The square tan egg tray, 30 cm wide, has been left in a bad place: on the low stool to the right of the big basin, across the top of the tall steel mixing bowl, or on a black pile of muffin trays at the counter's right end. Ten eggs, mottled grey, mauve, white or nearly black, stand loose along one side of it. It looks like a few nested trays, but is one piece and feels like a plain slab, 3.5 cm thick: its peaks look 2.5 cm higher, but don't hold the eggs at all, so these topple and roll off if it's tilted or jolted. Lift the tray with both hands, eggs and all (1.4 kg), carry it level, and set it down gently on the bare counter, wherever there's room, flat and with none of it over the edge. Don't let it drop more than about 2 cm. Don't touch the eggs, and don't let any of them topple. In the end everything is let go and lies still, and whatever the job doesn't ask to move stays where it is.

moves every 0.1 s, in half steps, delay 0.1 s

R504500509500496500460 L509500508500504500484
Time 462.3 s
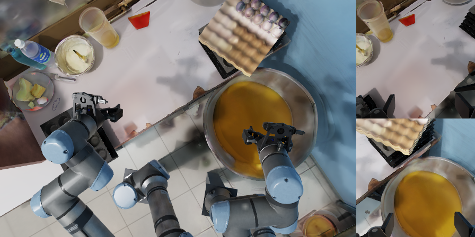C584 R559714254509589545598499481087 L419709279507587548599501483087

R509502518500492498460 L516502513500506502484
R520504541499480496460 L536504534498516502484
R533504562499472494490 L553506549497524504490
R549508593498458491470 L583510576495536505500
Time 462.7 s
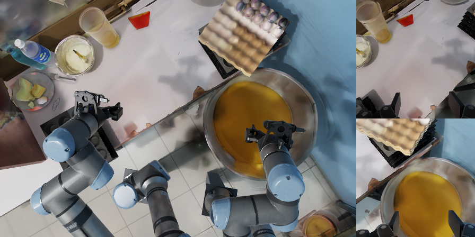C584 R560714256508589545599498485066 L421709281508588548598502481072

R562512620496446489485 L605516597493546507500
R576516648496434487500 L631522620492556509500
R589522669496426487500 L650528636492562509500
R596528682497420485500 L664534647490566508500
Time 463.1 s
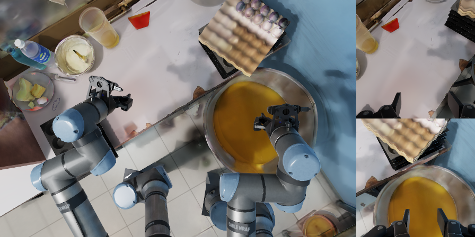C584 R566715269503589545600494506044 L432711291514589543593503464071

R603532690497418485500 L671538653490568508500
R604536692497418485500 L675546655490570510500
R604540692497418485500 L675550655490570510500
R604546692495418485500 L675556655492570511500
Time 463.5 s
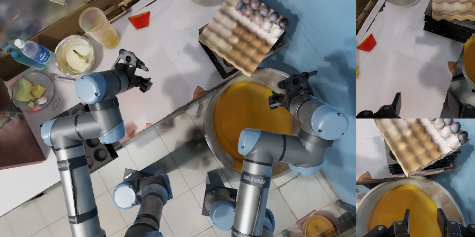C584 R577719291493590542592489538043 L451715309522591534579504439071

R603552690495418485500 L673562655492568509500
R603558690495418485500 L671570655492568509500
R601564688495418485500 L669576652490568508500
R600572685495420485500 L668584650490568508500
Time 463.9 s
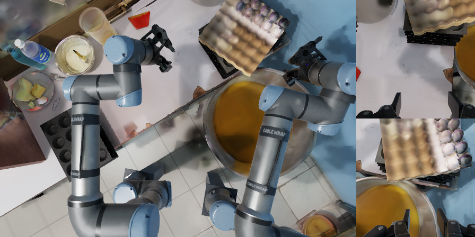C584 R589724314486592537572484567043 L472722328526593524559504419071

R598578681495420485500 L666592648490568508500
R591584669496424487500 L656600637490564508500
R585586656496428487500 L646604627492560509500
R572584631496438489500 L622600606493552507500
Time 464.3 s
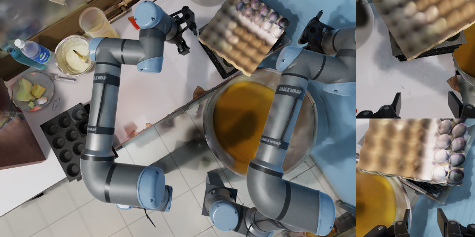C584 R601733336481594529545482587043 L491732346528595512534502406071

R560580610498448491500 L603596588495544507500
R545566580497462493500 L574580566495532505500
R533554558499474496500 L556564548497522504500
R521536537498484498500 L535542529498514502500
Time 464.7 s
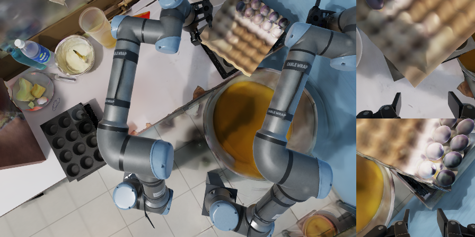C584 R608742350478595523524482595043 L504743357527596505516501401071

R514522521500492498500 L521526516498508502500
R508512510 L511514508
R505506505 L505508505
R504504503 L504504503
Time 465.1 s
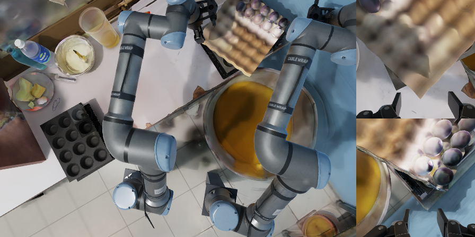C584 R610745354478595522519482597043 L507747360527596503511500401071

R504502501
hold
hold
hold
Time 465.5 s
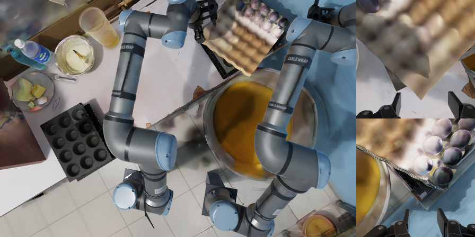C584 R610746354478595522519482597043 L508748360526596502511499401071

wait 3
R497506505 L496506499
R496514509 L494512501
R493530525 L491530502
R489544536 L487542504
R484558552 L487554504
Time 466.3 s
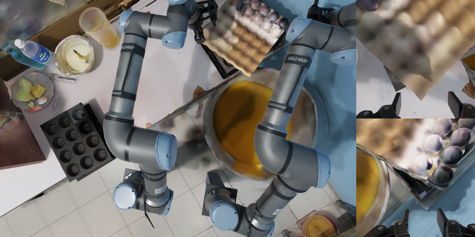C584 R610747355478595522519482597043 L507750360526596502511499401071

R482566560 L489562502
R479572565 L492568500502498498500
R478574567 L494572501
R480578561 L496574499
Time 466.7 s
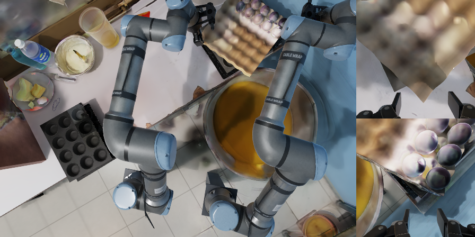C584 R609755361478595522519482597043 L506757361526596502511499401071

R483580556 L498578500
R484574542 L500570500
R486566528 L502564500
R486548518 L506548501
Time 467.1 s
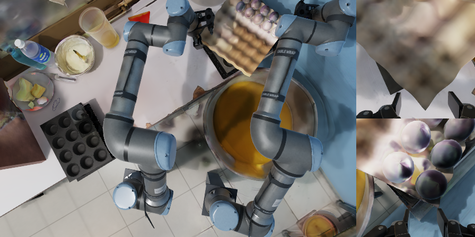C584 R607764368478595522519482597043 L506766361527596503511500401071

R484534509 L510534502
R483522503 L512520500
R484512501 L514512501
R486504499 L512508500
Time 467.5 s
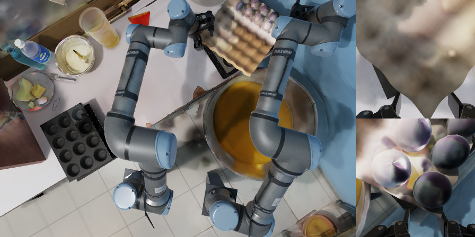C584 R605769369478595522519482597043 L507770361527596503511500401071

R490496500 L508504500
R492496500 L506502501
R494496501
R496496501
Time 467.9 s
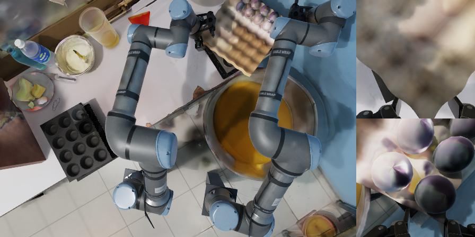C584 R604770369478595522519482597043 L508771361527596503511500401071

R496496501
R498496500
hold
hold
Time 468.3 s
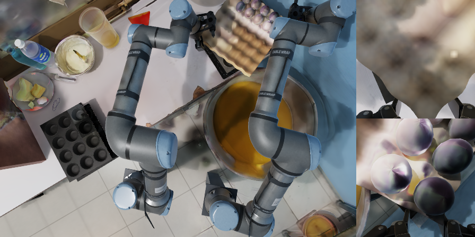C584 R604769370478595522519482597043 L508771361527596503512500401071

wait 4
R498500502 L502498498
R496500501 L504498499
R493500503 L504498499
R491498502500498502500 L506496499
R491498502 L506496499
R491498502 L506498499
R491498504500498502488 L507498497500500500488
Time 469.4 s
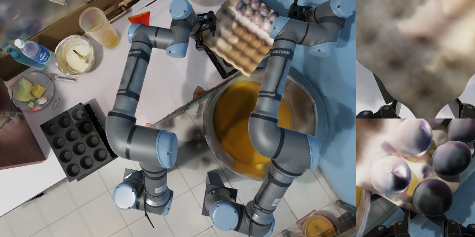C584 R603769369478595522519482597044 L508771361527596503512500401071

R493500505500500502488 L507498497500502498488
R493502505500500502488 L507498497500502498488
R493502505 L507498497
R500500500 L500500500500500500490
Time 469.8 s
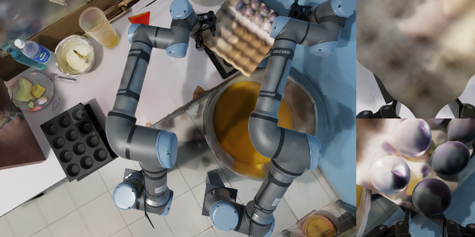C584 R604768369478595522519482597040 L508771361527596503512500401071

R500500500500500500504
R502500500 L498500500
R510502502500500500505 L488498498
R512502502500500500508 L488498498
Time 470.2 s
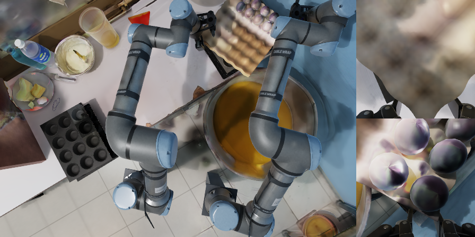C584 R604768369478595522519482597037 L508771361527596503512500401068

R522500500 L480500500500500500493
R520504500 L482500500
R516504499 L485498503
R510504500 L489498502
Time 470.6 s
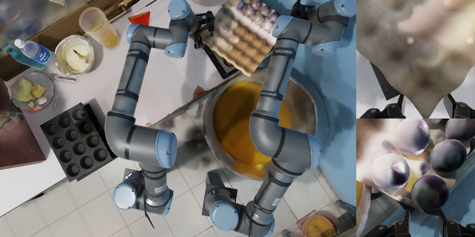C584 R606768369478595522519482597042 L506771361527596503512500401059

R506504499 L494498501
R504506501 L496498499
R504506501 L496498499
R502504500
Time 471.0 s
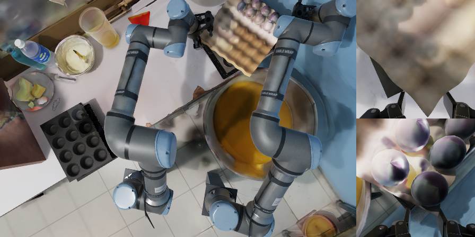C584 R607768369478595522519482597042 L506771361527596503512500401059

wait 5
L506498501
L512496500500502500500
L516494501
L516494501
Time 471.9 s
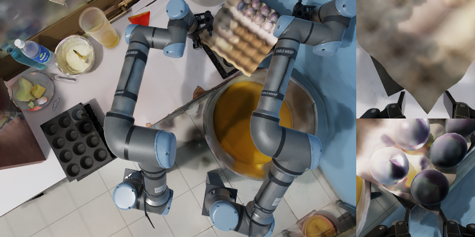C584 R607768369478595522519482597042 L506770361527596503512500401059

L512498500
L508500502
L504502501
L502504500
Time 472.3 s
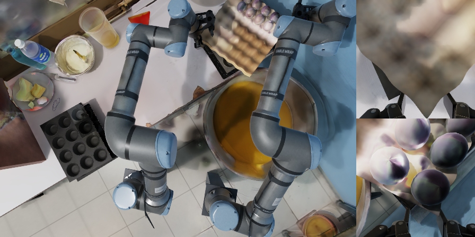C584 R607768369478595522519482597042 L507770361527596503511501401059

L502504500
hold
hold
hold
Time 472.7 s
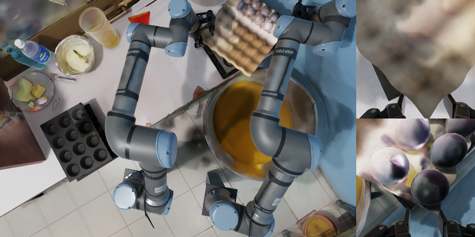C584 R607768369478595522519482597042 L507770361527596503511500401059

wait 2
R496502499
R488506500
R484508499500502500500
R486508499
R490506498
R494504499
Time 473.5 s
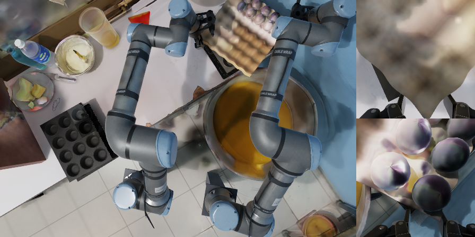C584 R605769369478595522519482596042 L507770362527596503511500401059

R496502499
hold
hold
hold
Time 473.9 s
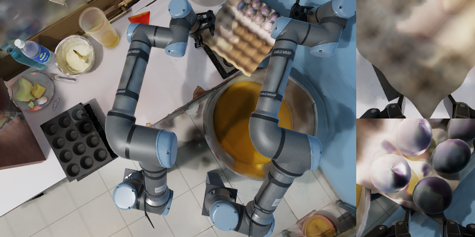C584 R605769369478595522520482596042 L507770362527596503511500401059

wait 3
R498500502 L502498498
R493498503 L507498497
R493498503 L507496495500502500500
R491498502 L509496496
R491496504 L509496498
R491496504 L511496498
R491496504 L511496498
R491496502 L510496500
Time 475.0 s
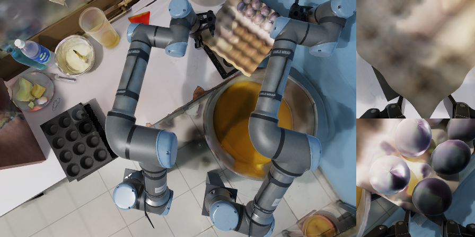C584 R604769369479595522520482596042 L507770361526596503511500401059

R491496502 L510498500
R491496502 L510498500
R491496502 L510498500
R491496504 L510498500
R491496504 L510498500
R491496504 L510498500
R491496504 L511500498
R489494506502498502500 L513502498
R489492506 L513498498
R489490506 L513496498501502496500
R487484504 L511488496
R487478502 L511480496
R486474499 L509474494
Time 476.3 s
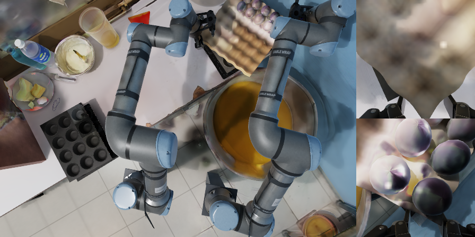C584 R604768369479595522520482596042 L507770361526597503510500401060

R486470497 L510470492
R486472499 L509474494
R487476502 L511478496
R487484504 L511484496
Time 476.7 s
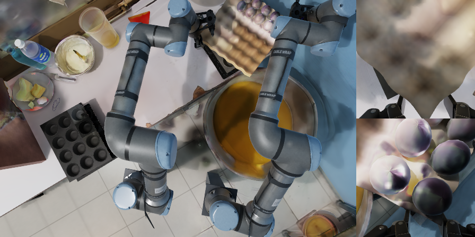C584 R604766368479595522520483596042 L507767360526596503510500401060

R487488504 L511488498
R487490504 L513490498
R487490504 L513492498
R489492504 L513494498
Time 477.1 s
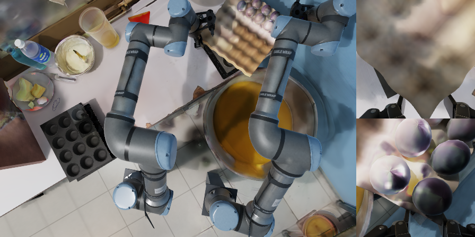C584 R604765368479595522520482596042 L507767360527596503510500401060

R489492504 L512494500
R489492506 L512494500
R487490504 L511486498
R485488501 L509480496
R481480492 L505472487
R476472485 L498464479
R465468473 L486462469
R453466462 L475464460
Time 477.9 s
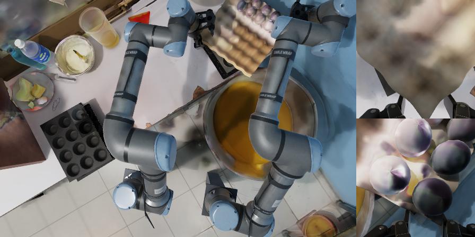C584 R603764367479595522520482596042 L506764359527596503510500401060

R436468453 L458468455
R423470446502502502500 L445472450500504498500
R405474442 L425476454
R392478440502506502500 L411480458500508498500
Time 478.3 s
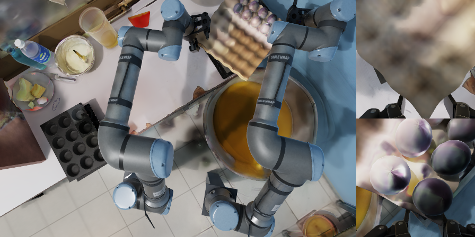C584 R598760362478595522520482596042 L501761354527596502510500400060

R375482440502508502500 L395484467500510498500
R365484442502510502500 L383486474500512498500
R353488442502512500500 L371490482500514498500
R342490442502514500500 L362492489500516498500
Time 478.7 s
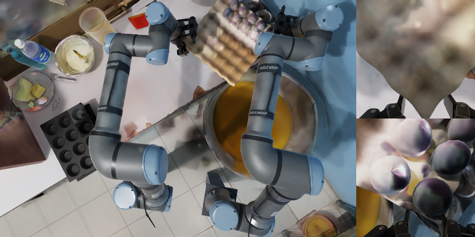C584 R585759354479595523524482596042 L488759350526596502506500400060

R335492440502516500500 L354494495500518498500
R327494439502516502500 L349496500500520498500
R321494436502518502500 L344498503500522498500
R317496435502520502500 L342500505500522498500
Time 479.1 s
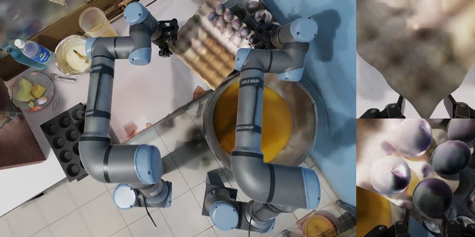C584 R567758347481595524530482594042 L469758349526596500500500400060

R312498432502520502500 L340502505500522498500
R310500429502522502500 L338502504500524498500
R309502427502522502500 L337504500500522498500
R307506425502520502500 L339508498500522498500
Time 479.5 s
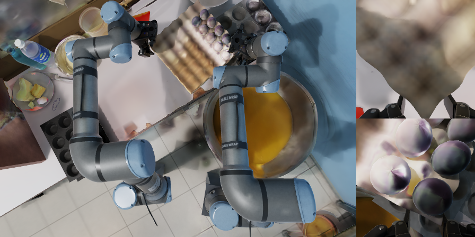C584 R546758339483595526539482591042 L449759350526596497490500400060

R309512425502518502500 L340516492498522498500
R311516425502518502500 L341522489498520498500
R314526430502514502500 L344532483498518498500
R318534433502514502500 L347542478498516498500
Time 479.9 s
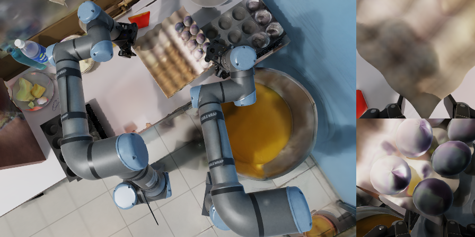C584 R524760329485595527546482587042 L428760349526596495482500402060

R333556440502510502500 L360564474500512498500
R347576447502508502500 L371586470498508498500
R377600461 L399610474498506498500
R402618472 L423630478
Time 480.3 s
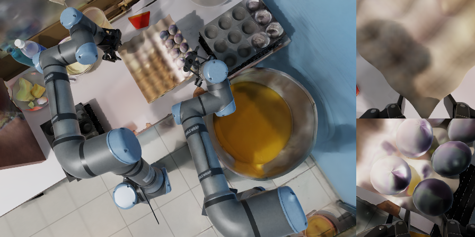C584 R504767322487595528551482584042 L410767347526596494477500403060

R430628484 L448640484
R451636490 L468646487
R466632495 L484640491
R478626500 L493636493
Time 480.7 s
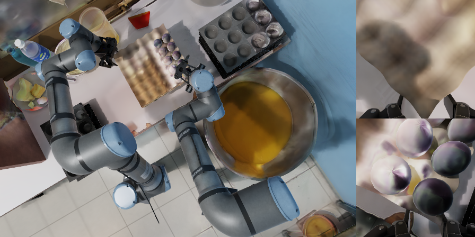C584 R496782319487595528552482584042 L402782345526596493476500403060

R484616501 L501624494
R487608502 L505616497
R489594502 L507602497
R491582504 L507590497
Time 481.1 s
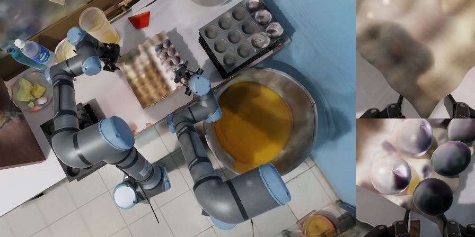C584 R494797318487595528552482584042 L401797344526596493476500403060

R491566504 L507574497
R491552504 L507560497
R493538505 L507546497
R493528505 L507534497
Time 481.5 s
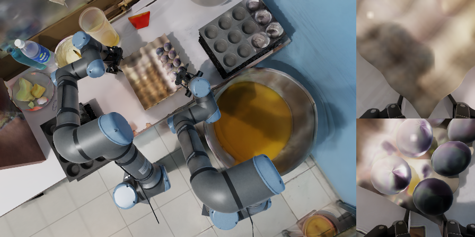C584 R494806318487595528552482584042 L401806344526596493476500403060

R495520503 L504526499
R495514503 L504520499
R495510503 L504518499
R497508504 L502516498
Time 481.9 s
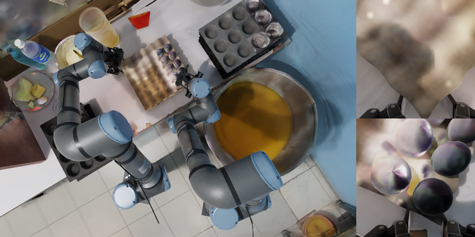C584 R494809318487595528552482584042 L401809344526596493475500403060

R497506504 L504512499
R497504504 L504510499
R498504502 L504508499
R498504502 L504506499
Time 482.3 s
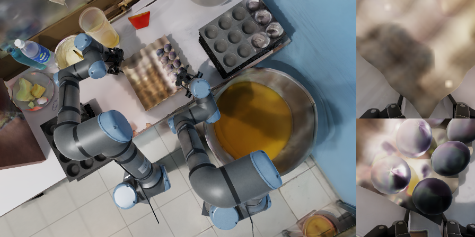C584 R494809318487595529552482584042 L400810344526596493475500403060

R498504502 L504504499
R498502502 L504504499
L504504499
L504504499
R502502500500500498540 L500504500500500500527
R506504499500500498540 L496504501500500500527
R511498498500500498540 L494498501500500500527
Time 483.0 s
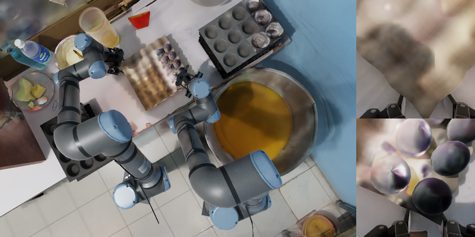C584 R494809318487595529552482584042 L400810344526596493475500403060

R515494497500500498540 L491494502500500500527
R521472496500500500532 L488472500500500500513
R525452495500500500517 L488452498
R527424495500500500505 L490420488
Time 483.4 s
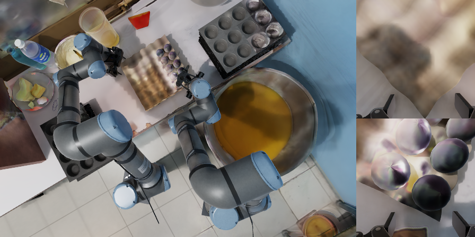C584 R495808318487595529551482584082 L400809344526596493475499403087

R525400495500500500505 L492396480
R523380496 L492380470
R521368496 L493370462
R519376498 L496378460
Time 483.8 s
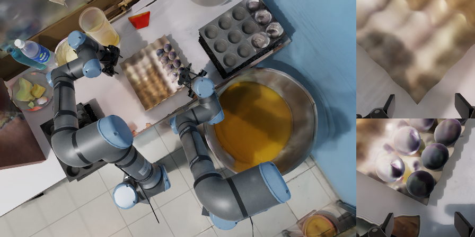C584 R498798317487595529551482584087 L399798342526596493475499403087

R517386497 L496390460
R513410498 L496414467
R510430500 L497434473
R506454501 L497458483
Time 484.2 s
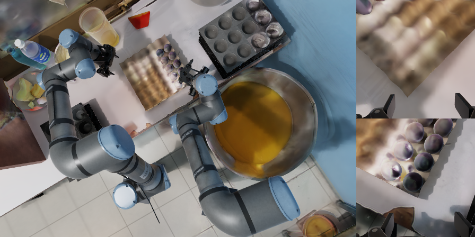C584 R500784317487595529551482584087 L398785337526596493475500403087

R504472501 L498474489
R504484503 L499486496
R502492502 L498492500
R502494502 L498496500
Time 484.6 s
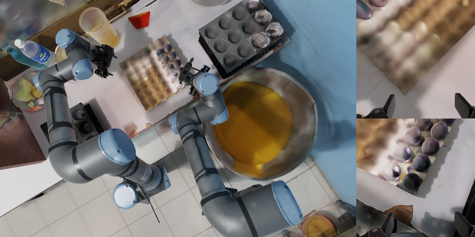C584 R501780316487595529551482584087 L398781335526596493475500403087

R502496502
hold
hold
hold
